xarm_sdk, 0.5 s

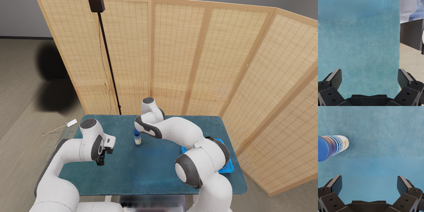R 539 46 224, 0 -1 -100, 15 -99 1, 85. L 297 292 298, 0 0 -100, -100 0 0, 85. Camera -85 -13 1155, 69 0 -72, 3 -100 3
right.set_servo_cartesian([539.0, 45.8, 224.1, 179.4, 0.0, 8.8])
right.set_gripper_position(850)
left.set_servo_cartesian([296.8, 292.4, 297.8, 179.8, -0.1, -90.2])
left.set_gripper_position(849)

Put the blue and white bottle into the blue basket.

right.set_servo_cartesian([560.2, 122.3, 227.2, 180.0, 0.1, 10.1])
left.set_servo_cartesian([296.9, 292.5, 297.8, 179.7, -0.1, -90.2])
